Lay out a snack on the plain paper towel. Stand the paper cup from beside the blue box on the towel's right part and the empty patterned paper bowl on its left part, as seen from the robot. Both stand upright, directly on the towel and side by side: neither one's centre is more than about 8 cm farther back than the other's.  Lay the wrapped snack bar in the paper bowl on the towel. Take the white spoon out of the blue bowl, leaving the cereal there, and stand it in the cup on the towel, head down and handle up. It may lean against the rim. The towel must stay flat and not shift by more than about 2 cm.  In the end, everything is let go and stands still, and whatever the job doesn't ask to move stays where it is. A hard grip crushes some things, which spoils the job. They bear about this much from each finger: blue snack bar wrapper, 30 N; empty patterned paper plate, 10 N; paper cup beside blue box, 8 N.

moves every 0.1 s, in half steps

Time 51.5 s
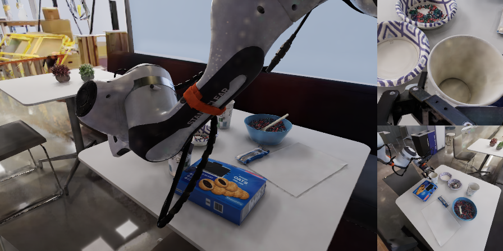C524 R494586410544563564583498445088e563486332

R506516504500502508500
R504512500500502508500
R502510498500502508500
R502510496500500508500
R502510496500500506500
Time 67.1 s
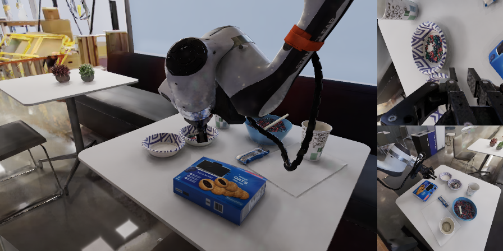C524 R509574414512569572507572431022e580451331

R383542514516506529500
R383550514513504523500
R387564514509502518500
R395572514509500512500
R418568510504500506500
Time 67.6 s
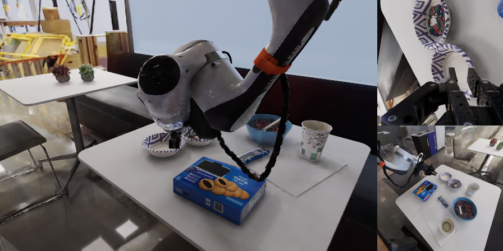C524 R492578415505565576496576435022e572461330

R430568506
R438564503
R444560501
R450558499
R462552496
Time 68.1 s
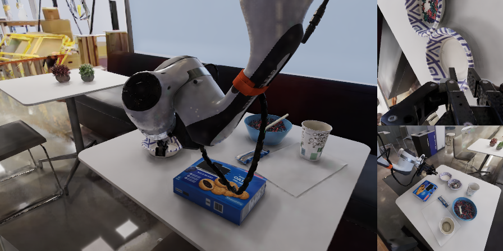C524 R484584416504564577493577436022e568471331

R466550496
R470546496498498494500
R472546495498498494500
R474546493498498494500
R474548493498498494500
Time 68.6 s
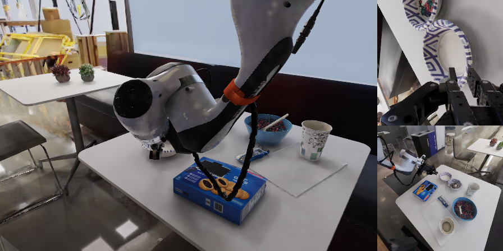C524 R480586417504563577492577437022e566475332

R476548493498498494500
R480544493496498494500
R484540493496498492500
R488538493496498492500
R492536492496498494500
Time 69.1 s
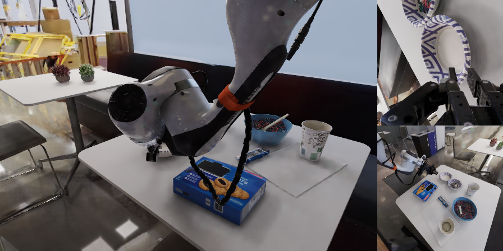C524 R478587417504563578492578437022e565478332

R491536490496498494500
R493536490496498494500
R494532492498498494500
R494522494
R496510498
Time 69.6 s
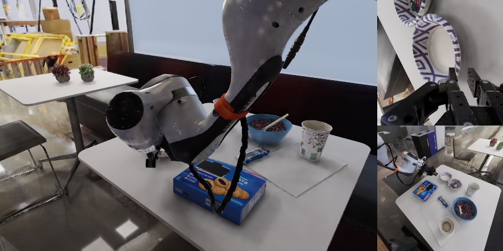C524 R477592416505564576495577436022e564482332

hold
R498494500
R502492500
R502494500
R504496498
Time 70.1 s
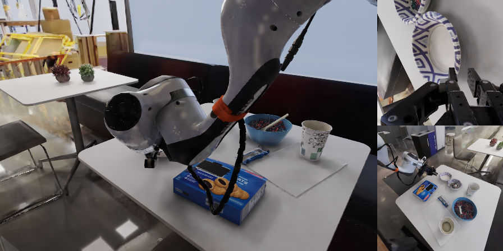C524 R476592416505564577495577436022e564483332

R504496498
R504498498
R504498498
R504498498
R504498498
R507510512
R507522526
R508532538
R506540544
R498542544
R490538537
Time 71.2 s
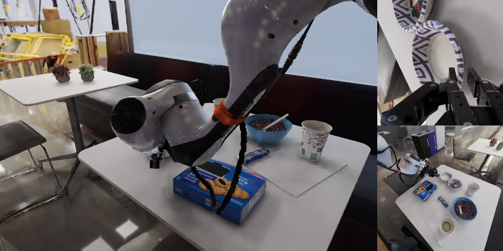C524 R480596421508564577495577437022e564485334

R484534531498494504500
R481530527498494504500
R481526525498494504500
R483526527498496504500
R483526525498496504500
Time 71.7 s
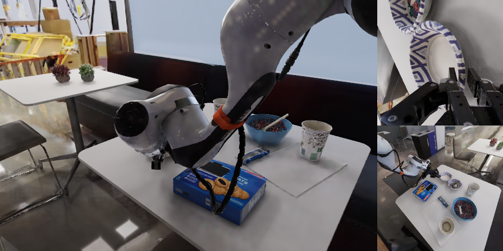C524 R480599424508564577495577436022e564489336

R483526525498496504500
R483524521498494504500
R483520517498494504500
R483516513498496504500
R485514511500496504500
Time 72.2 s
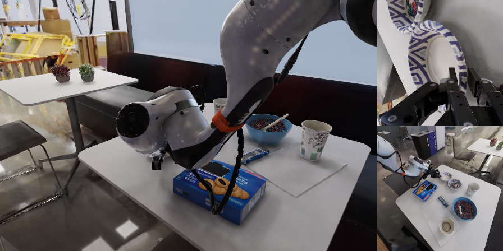C524 R480600426507564576495577436022e564491337

R484514509500496504500
R488512509
R492510508
R496504506
R498500502
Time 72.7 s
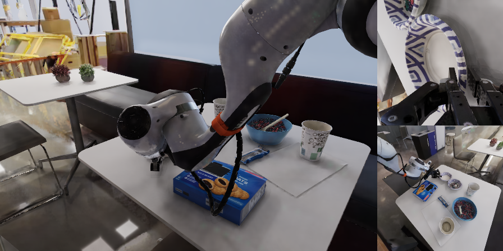C524 R478602427505564577495577436022e563494338

hold
hold
hold
hold
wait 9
R504498500500500500488
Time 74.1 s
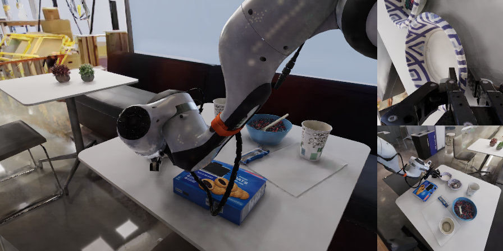C524 R478602427505564577495577436021e563494338

R504498500500500500488
R502498500500500500490
hold
hold
hold
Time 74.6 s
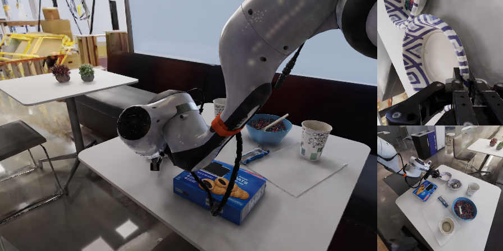C524 R478602427505564577495577436010e563494338

hold
hold
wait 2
R496482496
R490466495
R488432493
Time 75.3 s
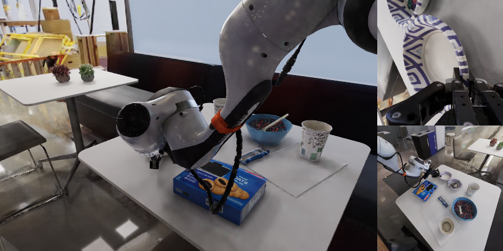C524 R477600427504564577495577436010e564492337

R489408491
R496406492
R504414492
R512448493498504496500
R516478491498504494500
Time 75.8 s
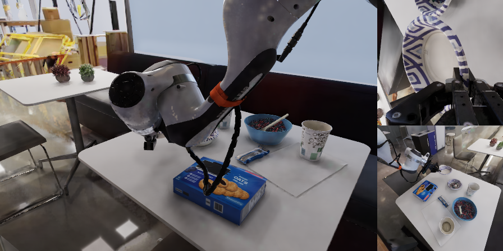C524 R474584427502563577495577437010e565482336

R516498493496504494500
R512508493496504496500
R508506496
R506504496
R502500496
